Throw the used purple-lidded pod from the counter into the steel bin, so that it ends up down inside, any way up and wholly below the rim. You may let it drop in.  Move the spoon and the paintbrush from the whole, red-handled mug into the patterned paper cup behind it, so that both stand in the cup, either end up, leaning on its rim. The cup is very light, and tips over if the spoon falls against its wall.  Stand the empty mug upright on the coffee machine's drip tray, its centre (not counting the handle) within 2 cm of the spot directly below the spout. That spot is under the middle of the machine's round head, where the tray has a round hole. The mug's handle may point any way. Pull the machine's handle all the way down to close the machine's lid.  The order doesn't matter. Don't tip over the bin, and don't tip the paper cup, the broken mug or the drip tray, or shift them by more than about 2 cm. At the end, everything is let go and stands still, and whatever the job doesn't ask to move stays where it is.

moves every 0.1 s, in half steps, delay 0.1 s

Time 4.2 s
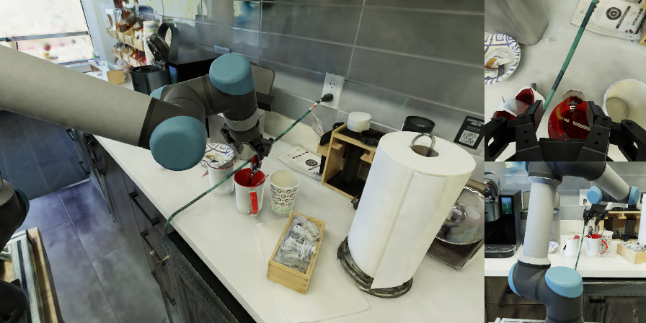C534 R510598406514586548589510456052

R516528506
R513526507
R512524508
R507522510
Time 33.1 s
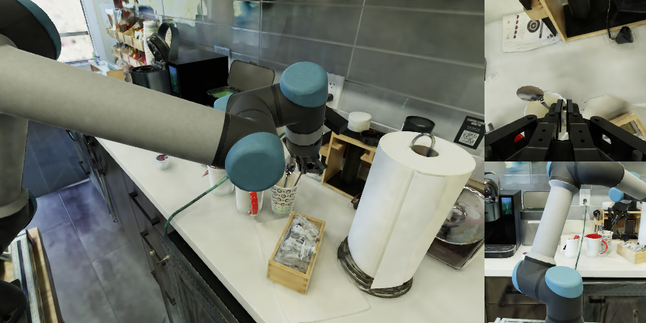C534 R543599391519588544559525423005

R499520501
R499520501
R499520501
R497520500
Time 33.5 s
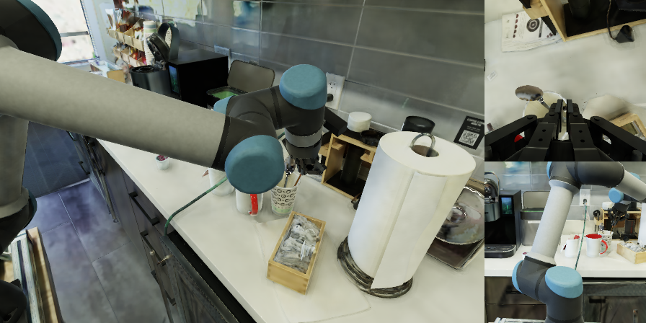C534 R543600391519588544559525423005

R497520500
R497520500
R497518500
R499516499
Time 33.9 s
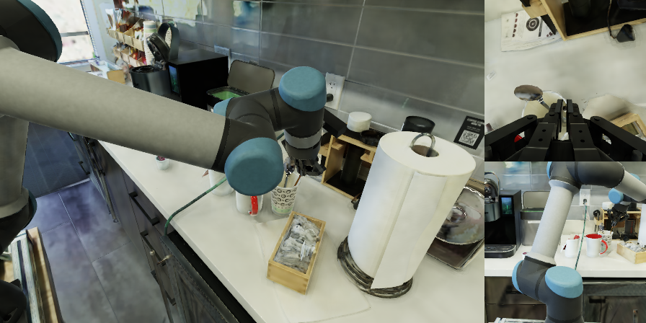C534 R543601391519588544559525423005

R499516499
R499514499
R500512500
R500510500
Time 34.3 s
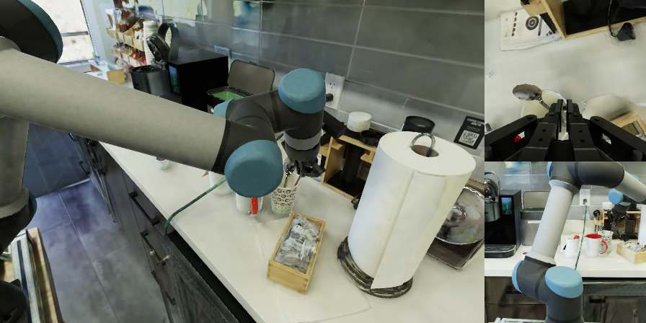C534 R543602391519588544559526423005

R500506500
hold
hold
hold
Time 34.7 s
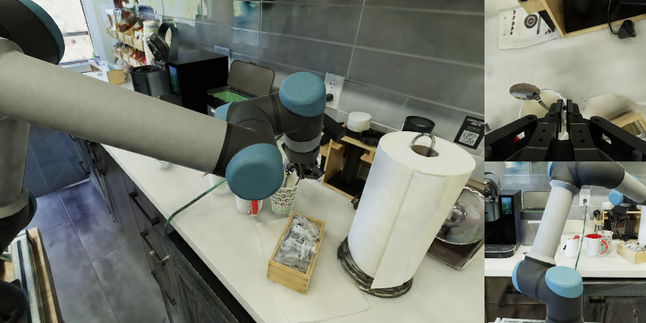C534 R543603391519588544558526423005

hold
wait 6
R500496500500500500531
R500496500500500500531
R497486494500500500531
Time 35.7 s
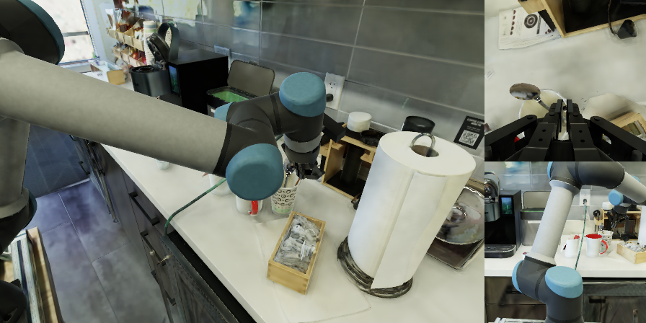C534 R543603391519588544558526423005

R497474489500500500531
R494464483500500500522
R493458480500500500508
R493454478
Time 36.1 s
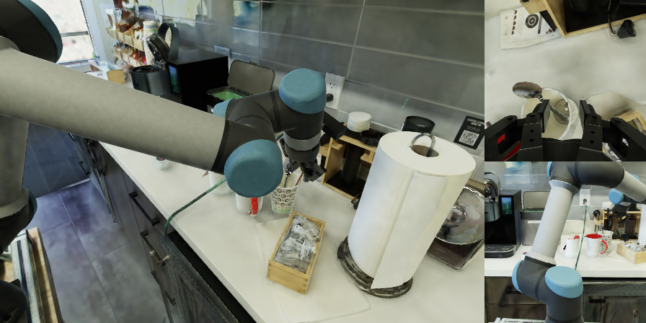C534 R542601390518588544558526423036

R493456478
R495466482
R498476487
R500484492
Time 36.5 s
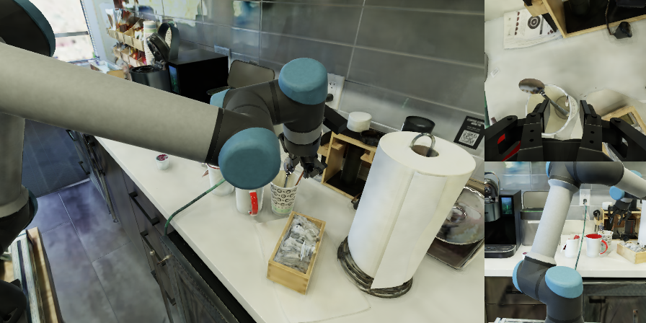C534 R541597388518588544558526423036

R501488493
R503492494
R501494496
R501494496
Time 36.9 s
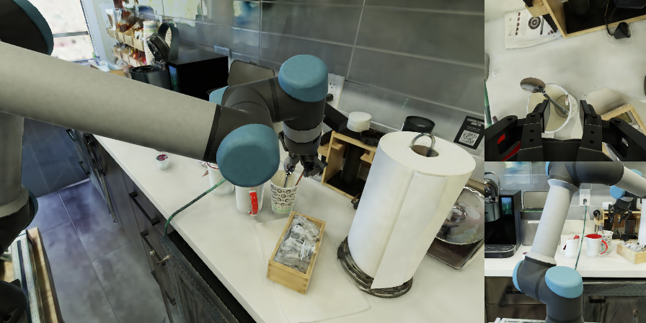C534 R541596388518588544558526423036

R501496499
hold
hold
hold
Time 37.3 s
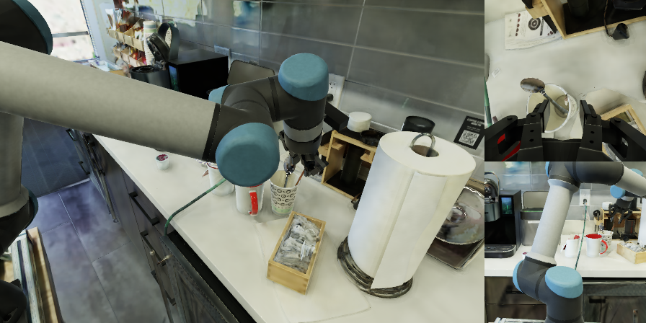C534 R541595387518588544558526423036

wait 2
R499502499
R494506497500494500500
R488512495501488499500
R483518492501480499500
R474526487503470497500
R467530486503462497500
R460536482504456496500
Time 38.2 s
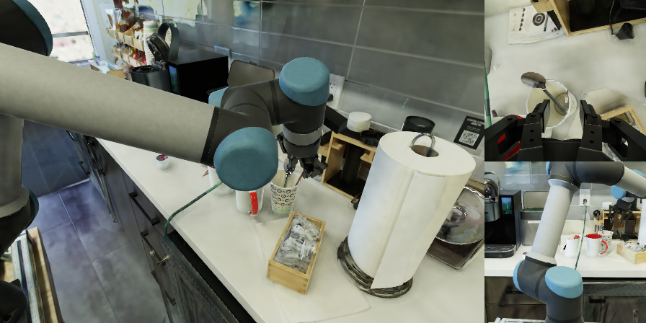C534 R540596386516588546564526428036

R454538479508450494500
R450540478510444493500
R444542478514440491500
R440540477516438488500
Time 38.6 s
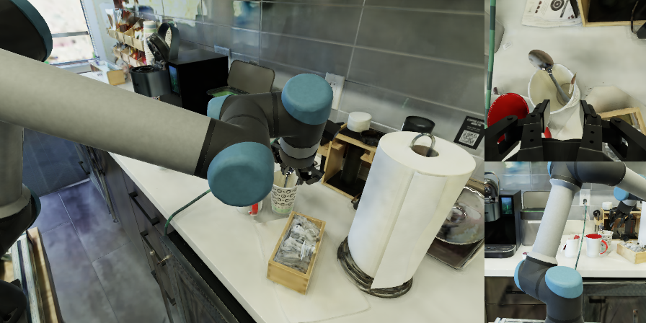C534 R534601384507586551580526446036

R438538479519438485500
R437536477522438482500
R438534479526440480500
R440530480527442479500
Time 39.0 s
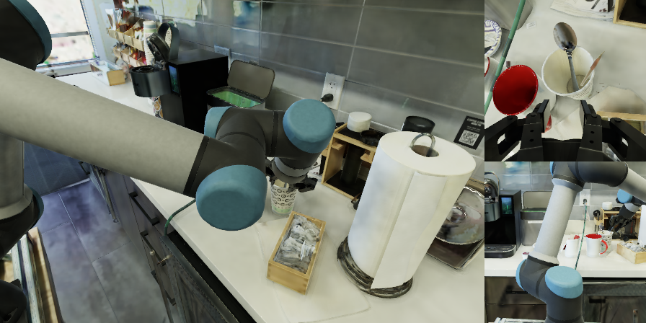C534 R527605381498581558593523471036

R441526481529444478500
R445522483530448476500
R448520485529452475500
R453516486529458475500
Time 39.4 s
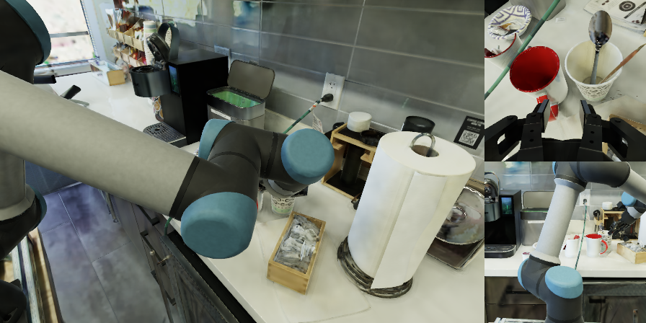C534 R520608379491574566599516495036

R457514488527464476500
R461510489525470479500
R468508490520474481500
R474506493516480485500
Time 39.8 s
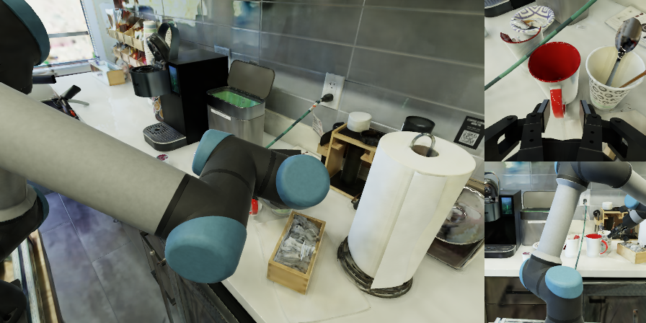C534 R516609378488568572599507510036

R481506494512486490500
R487504496508492494500
R491504498504496496500
R494504500
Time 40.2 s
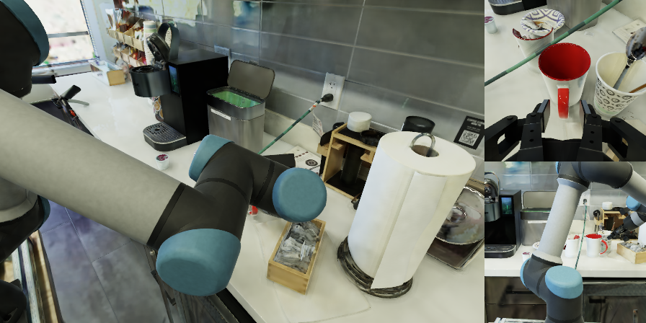C534 R514610377487565575599501517036

R494502500
R497502500
hold
hold
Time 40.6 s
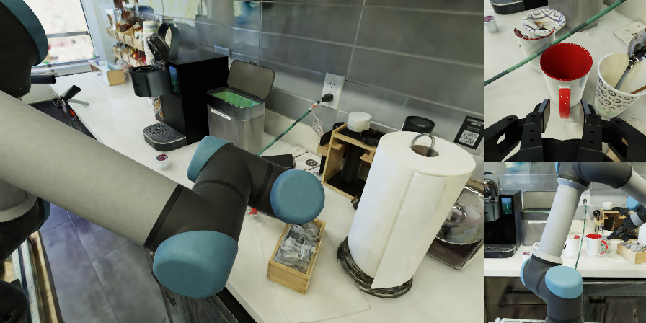C534 R513610377487565575598500517036

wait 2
R498524520
R491564554500502500500
R486584574
R486576566
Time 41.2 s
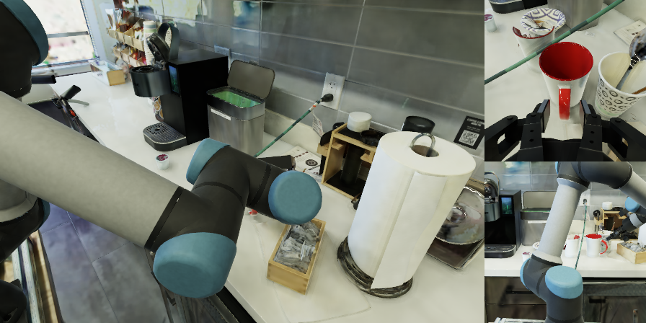C534 R513612379487565575599499517036

R488556549
R491534530
R495520517
R496512510
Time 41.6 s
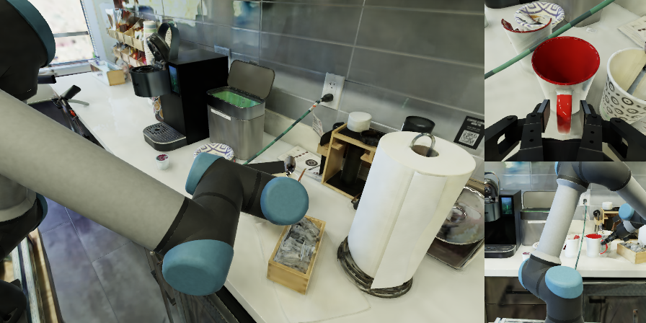C534 R512620385488565575599499516036

R497508506
R499504501
hold
hold
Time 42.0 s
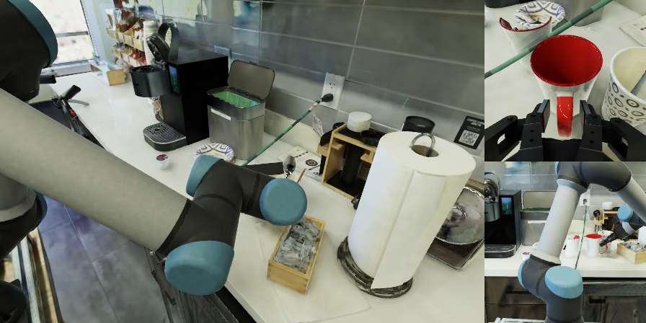C534 R511621386488565575599500517036

hold
hold
R503498497
R503498497
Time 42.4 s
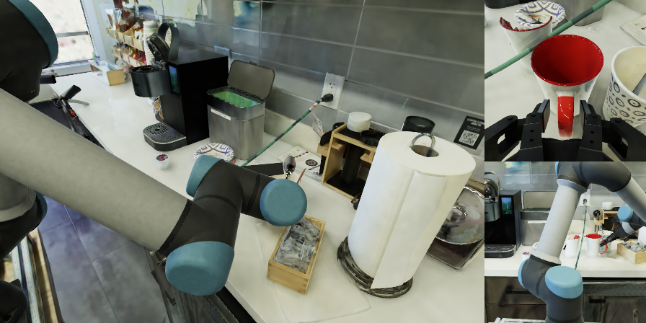C534 R511621386487564575599500517036

R503498497
hold
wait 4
R500500500500502500464
R500500500500502500464
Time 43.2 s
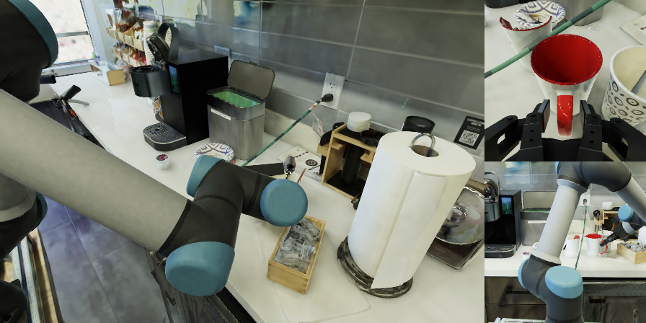C534 R511621386487565575599500517036

R500500500500500500464
hold
R499498501501500501475
R499498501501500501483
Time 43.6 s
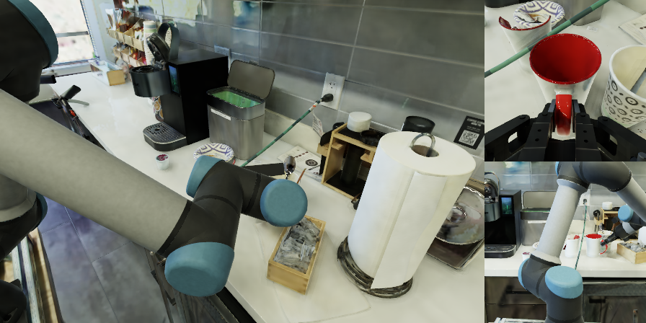C534 R511621386488565575599500516017

R499498501500500500483
R500498500500500500483
R501498501
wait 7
R499472501
R493398505500506500490
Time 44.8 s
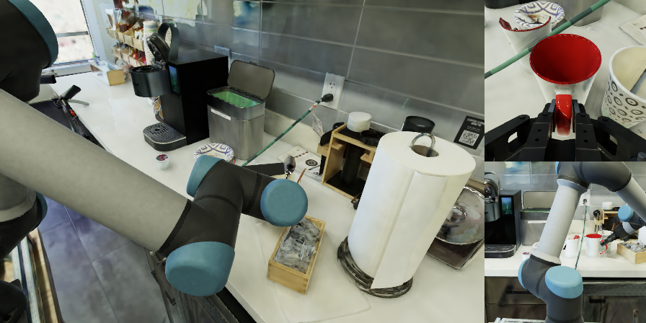C534 R511620386488564575599500516017

R476300508500510500490
R450206514500516500490
R452244513500514500490
R423214519500514500490
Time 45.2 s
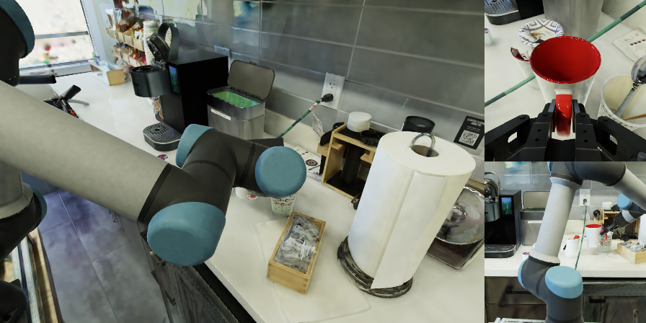C534 R509596387491565576599500512017

R435292514500510500490
R417286516500510500490
R421320515501510501490
R438368511501508501490
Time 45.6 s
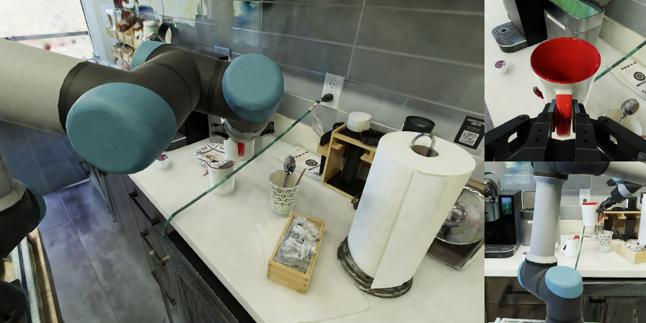C534 R501572389494565576600500508017

R458414507
R476454505
R489478503
R496490502
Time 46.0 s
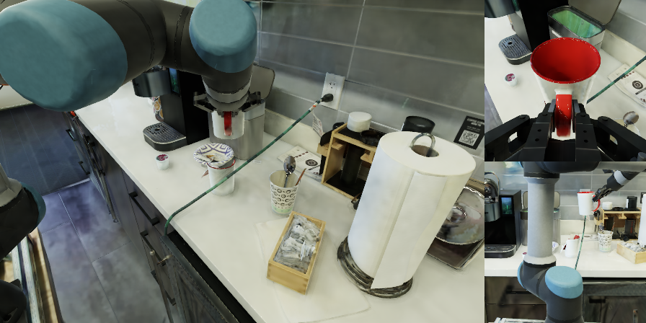C534 R495559390496564576600500505017

R499496501
hold
hold
R501504499
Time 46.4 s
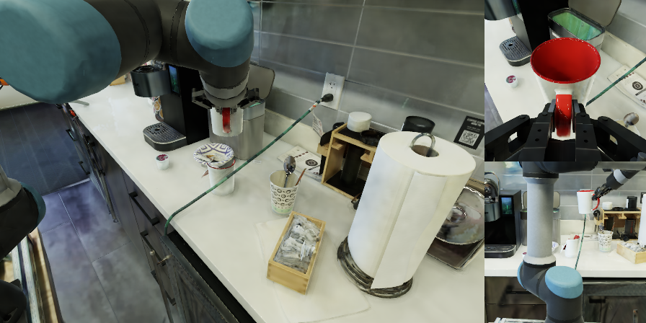C534 R495558390496564577600500505017

R501504499
R501504499
R501504499
R501504499
R501504499
R501504499
R500506503
R499514516499498499490
R496526534
R490540558496496499490
R482556584494496500490
R472570610493494502490
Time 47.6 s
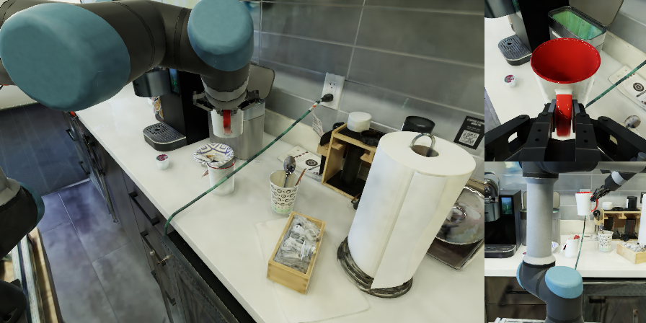C534 R495561394496565576600499506017

R461582635493494502490
R446592657494492500490
R428600673494492500490
R409606685496492499490
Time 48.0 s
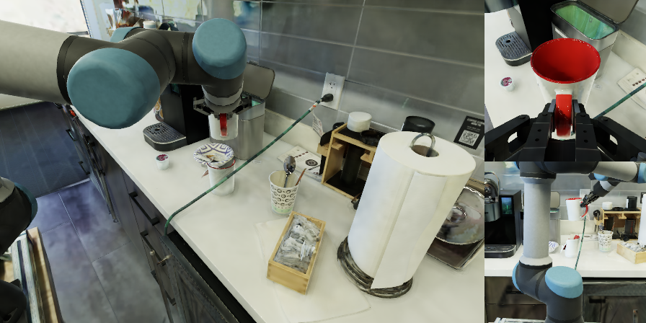C534 R490571411494567574600500509017

R387608692496492499490
R365606694499492499490
R389580648
R375578646
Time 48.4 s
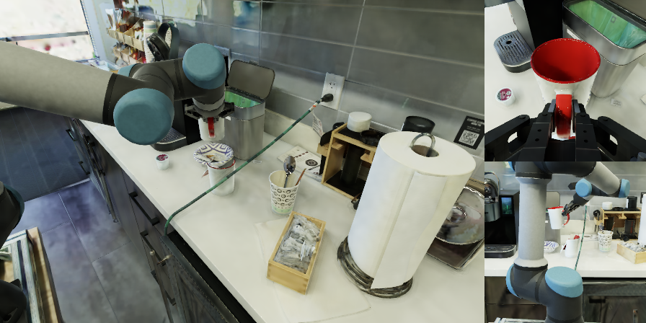C534 R479582431492568573599499512017

R356576642503494500490
R332578647506494500490
R310576646506494500490
R295572635508494500490
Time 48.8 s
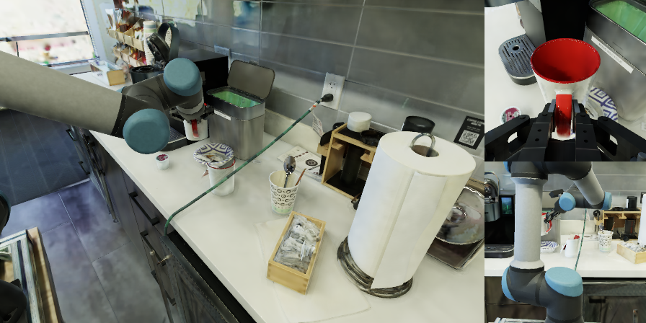C534 R460593451490567574599499514017

R289564621510494501490
R292556602511494502490
R301548584512494505490
R319538565512494505490
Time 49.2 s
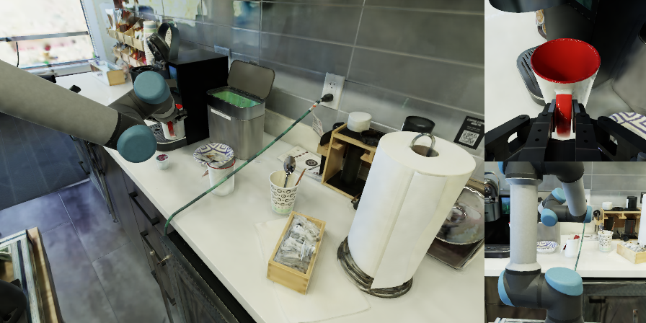C534 R438600464489564576599498517017

R341530549509494505490
R370522535507496504490
R405516524506496503490
R438510514
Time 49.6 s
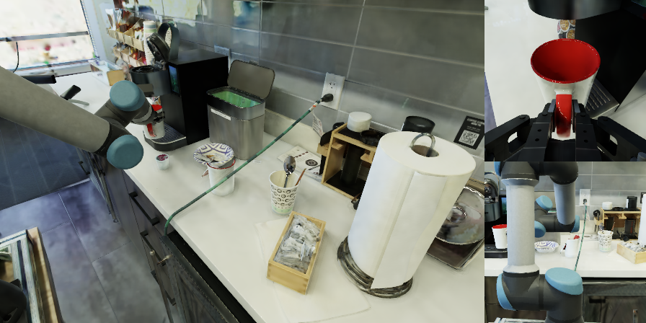C534 R417604471485561578598499519017

R465506506
R482504502
R490502502
R494502500
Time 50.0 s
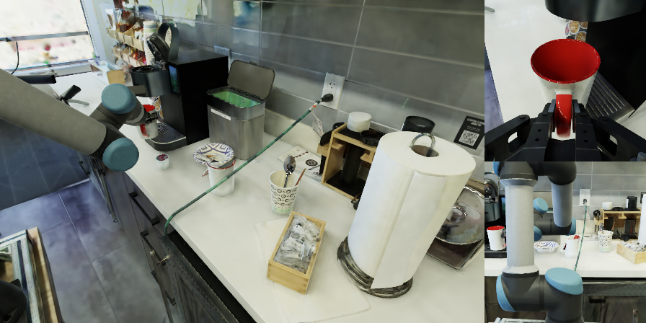C534 R413605472484560579598499520017

hold
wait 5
R502500513
R502502524
R504502528
